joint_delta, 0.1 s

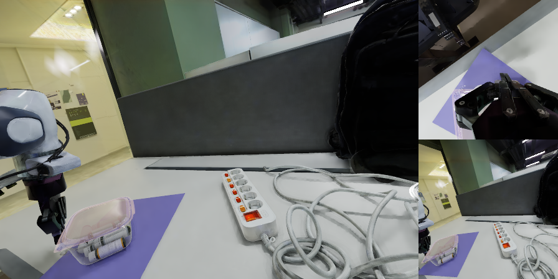R joints 10 17 25 -152 4 165 65, 312 258 61, -11 8 -99, 59 81 0, 0. Camera 150 -324 323, 82 52 -23, 48 -85 -22

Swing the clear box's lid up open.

R461437539493549444459500
